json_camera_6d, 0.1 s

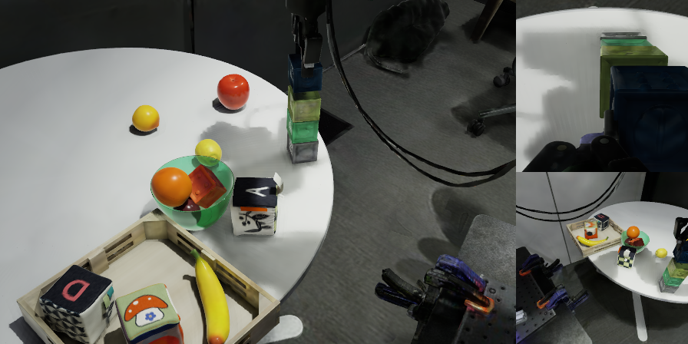R 87 -201 1131, 1 74 67, 15 66 -73, 52. Camera 830, 0 -75 -66
{"arm": {"position": [0.087, -0.201, 1.131], "rotation": [0.988, -0.111, 0.108, 0.155, 0.662, -0.734], "gripper": 0.052}}

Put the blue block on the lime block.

{"arm": {"position": [0.090, -0.202, 1.142], "rotation": [0.987, -0.109, 0.119, 0.162, 0.658, -0.736], "gripper": 0.013}}
